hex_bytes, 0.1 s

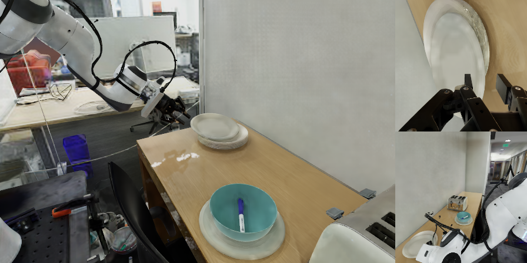R -60 421 944, 77 64 -3, -63 77 10, 38. Camera 514, -1 46 89, 100 1 0

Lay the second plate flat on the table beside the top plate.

7F881183B80C7F97FC916
